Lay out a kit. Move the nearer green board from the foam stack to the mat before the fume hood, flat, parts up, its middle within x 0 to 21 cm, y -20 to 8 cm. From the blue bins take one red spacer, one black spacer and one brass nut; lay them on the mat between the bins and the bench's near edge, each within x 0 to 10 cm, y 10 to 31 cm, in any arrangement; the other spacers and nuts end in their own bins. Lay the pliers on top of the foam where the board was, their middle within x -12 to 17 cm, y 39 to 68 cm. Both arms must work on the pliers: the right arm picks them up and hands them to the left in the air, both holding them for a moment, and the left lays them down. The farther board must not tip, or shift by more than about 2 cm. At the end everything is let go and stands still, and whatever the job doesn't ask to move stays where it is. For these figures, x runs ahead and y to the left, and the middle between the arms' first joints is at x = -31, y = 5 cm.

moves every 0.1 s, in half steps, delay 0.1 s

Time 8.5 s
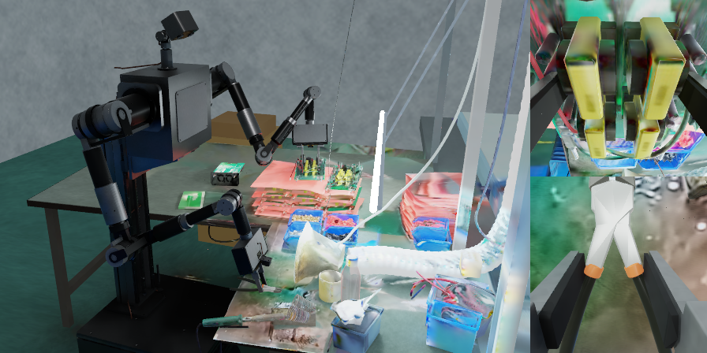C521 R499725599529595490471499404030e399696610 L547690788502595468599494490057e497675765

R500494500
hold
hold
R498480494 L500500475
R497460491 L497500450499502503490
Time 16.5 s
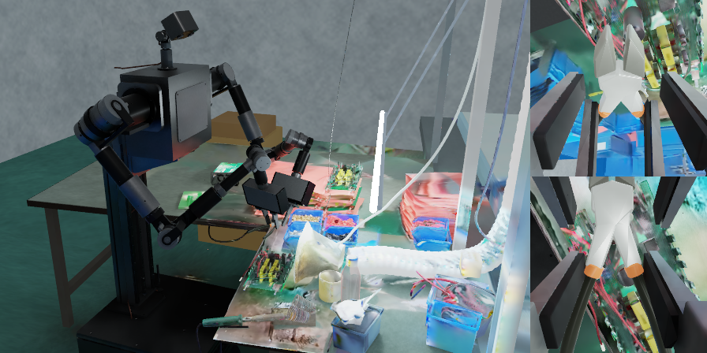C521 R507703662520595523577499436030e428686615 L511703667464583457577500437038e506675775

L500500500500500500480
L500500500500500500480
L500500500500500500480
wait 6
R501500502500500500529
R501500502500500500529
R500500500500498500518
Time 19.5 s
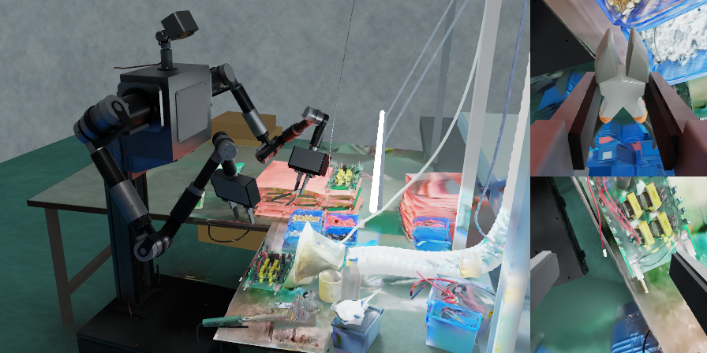C521 R484685634520595524577499436058e422687599 L531695723467586460577501437021e509674815

L531488612503500497490e485492565
L533492611503496497490e481494562
Re500498487 L534492607500494500490
Re500498487 L537496612500492500490
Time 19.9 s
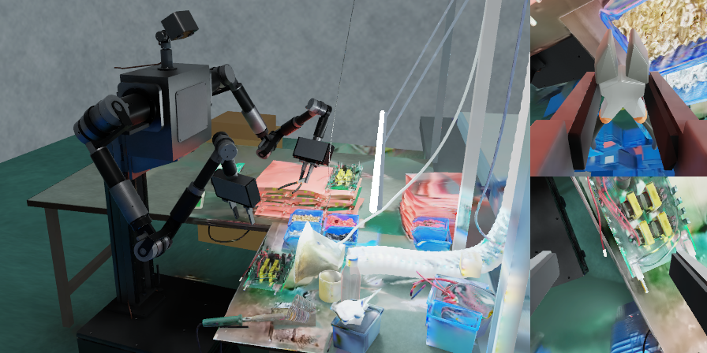C521 R484685634520595524577499437058e422687599 L538693746468586461578500437021e506672829

L539498611500492500490
L539502609500492500490
L539502609502492499490e478490546
L539502611503492501490e480490539
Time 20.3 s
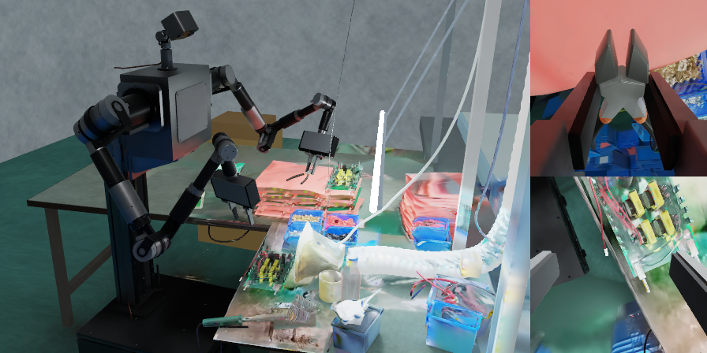C521 R484686634520595524577500437058e422687598 L546692769471587459581500441021e502668843

L540500607500490500490
L538500607500490500490
L537502606500492500490
L531510587
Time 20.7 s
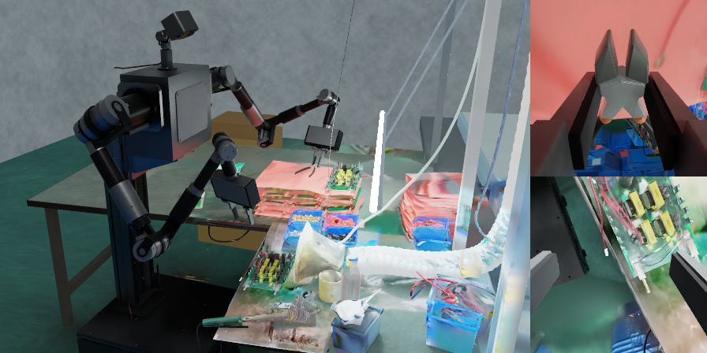C521 R484685634520595524578500437058e422687598 L554692792473587458584500446021e499664852

L523518564500496500490
L513530538e492506501
L505538520e491514493
Re500498487 L500530506
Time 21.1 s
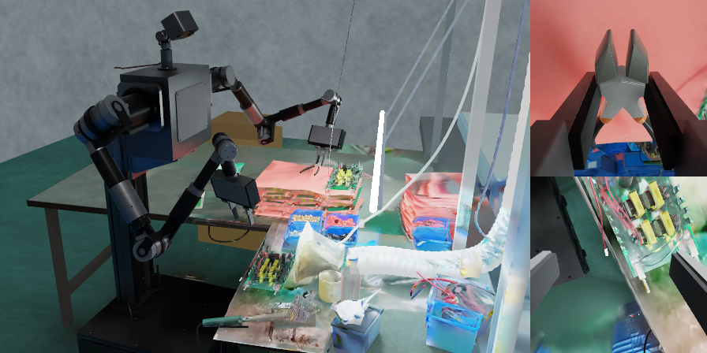C521 R484685634520595524578500437058e422687597 L558697804474587458585500448021e497662855

Re500496487 L501522502
L500512500501500502514
L498502501501500502514
L500500500500500500507
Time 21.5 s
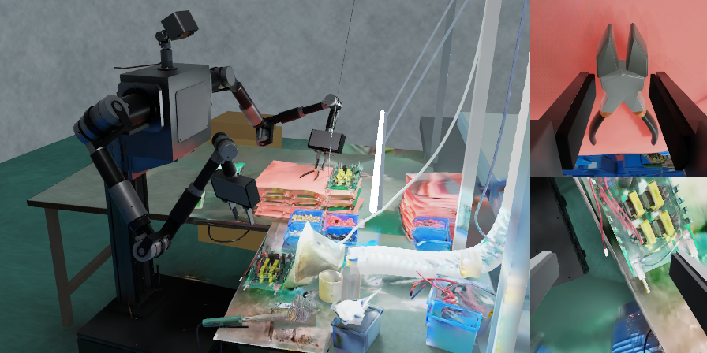C521 R484685634520595524577500437058e422687596 L558701805474587458585500448031e496664855

hold
hold
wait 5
L505478509
L513454519
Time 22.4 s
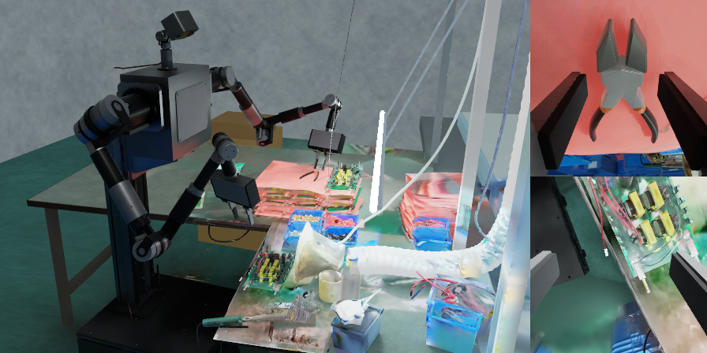C521 R484685634520595524578500437058e422687596 L558700805473586457585501448036e497663855

L510458486501518496500
L502472451504538492500
L491484414506554492500
L488492394505562490500
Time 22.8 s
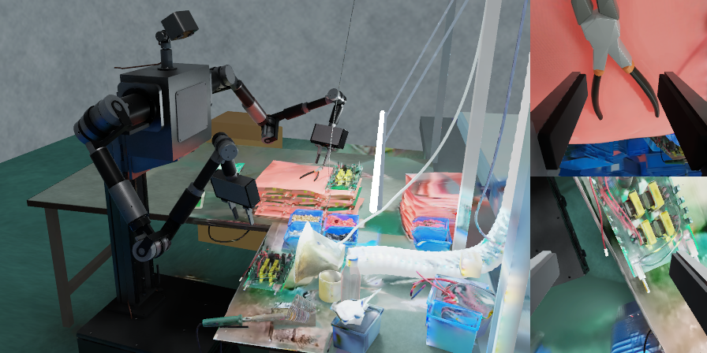C521 R484685634520595524578500437058e422687596 L559694799469588465574499433036e504659852

L487494386503566490500
L485494386505566490500e562498406
L488494388505566490500e560496398
L489496385503566490500
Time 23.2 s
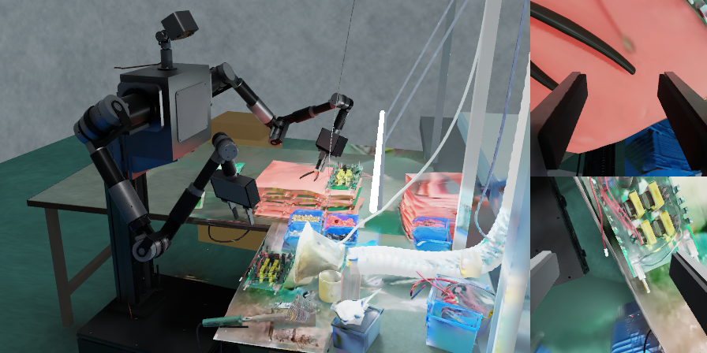C521 R484685634520595524578500437058e422687596 L556693777463592485534498406036e517658836

L506500396505564490500
L517504405502562489500
L542512409500556487500
L560520411497548486500
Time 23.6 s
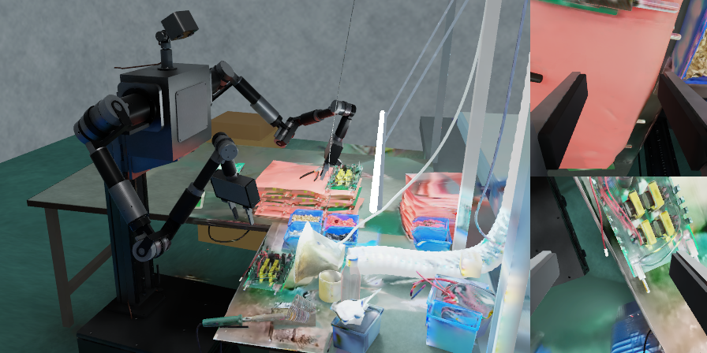C521 R484685634520595524578499437058e422687596 L558694756467594504486499401036e528653816

L573524417497548486500
L579526423497550486500
L552536418497534491500e510480414
L523546409498518494500e496496410
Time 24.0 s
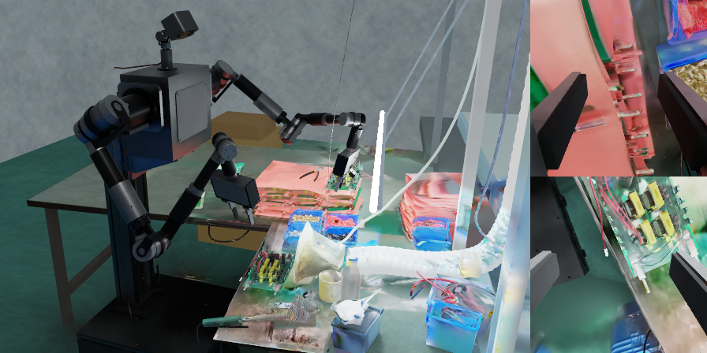C521 R484685634520595524578499437058e422687596 L573700738480597510453500412036e534645799

L496554423499508498500
L482556443
L480550469
L483546489
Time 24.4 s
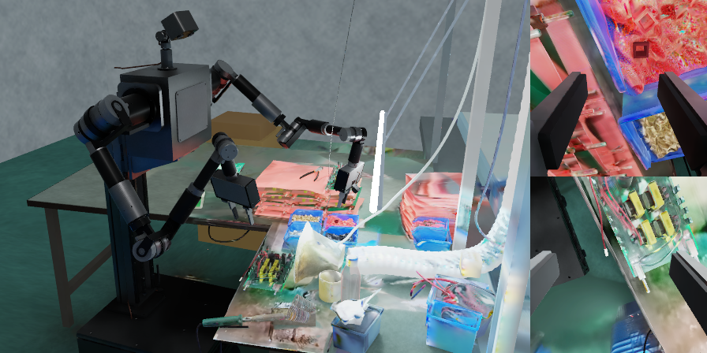C521 R484685634520595524578499437058e422687596 L573711724482598510448500414036e533646786

L490526497
L496508499
hold
hold
